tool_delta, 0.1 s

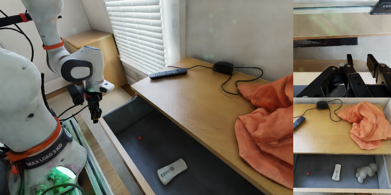R -342 483 493, -29 93 -21, -59 0 81, 31. Camera 432, -10 61 78, 99 16 0

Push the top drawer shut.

R429498474504469501499
